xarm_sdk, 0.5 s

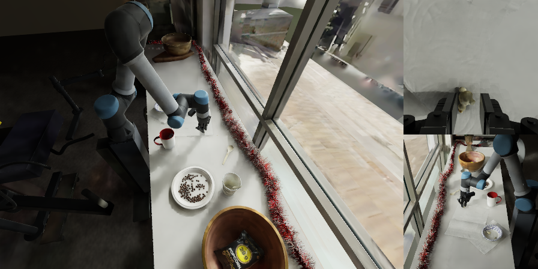R 502 -44 29, 8 7 -99, 78 62 11, 20. Camera 319 -729 836, 15 62 -77, 97 -23 0
arm.set_servo_cartesian([501.6, -44.4, 29.4, 173.7, -0.3, 128.6])
arm.set_gripper_position(200)

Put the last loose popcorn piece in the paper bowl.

arm.set_servo_cartesian([500.3, -43.4, 22.4, 173.8, -0.5, 128.7])
arm.set_gripper_position(199)
